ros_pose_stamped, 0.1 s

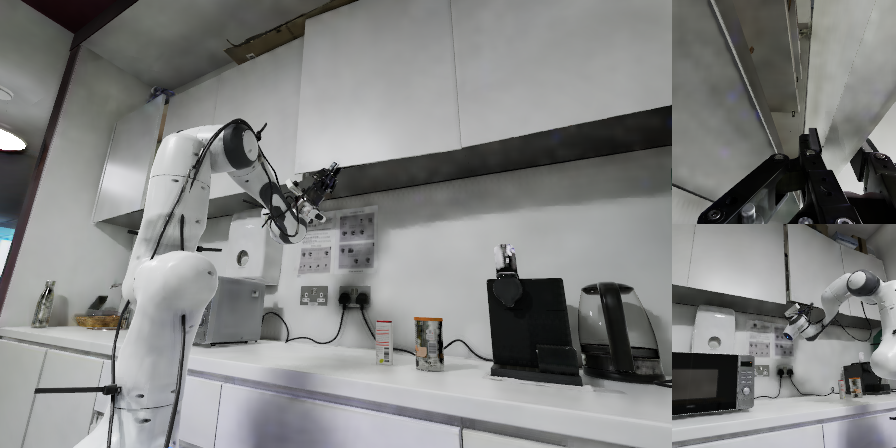R 564 -12 647, 13 -62 77, -99 -13 6, 27. Camera -364 -580 131, 82 50 27, 51 -86 4
pose: {position: {x: 0.5645, y: -0.0122, z: 0.6469}, orientation: {x: 0.269, y: -0.200, z: 0.701, w: 0.630}}
gripper: {position: 0.0274}

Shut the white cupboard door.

pose: {position: {x: 0.5901, y: -0.0035, z: 0.6481}, orientation: {x: 0.269, y: -0.187, z: 0.700, w: 0.634}}
gripper: {position: 0.0419}
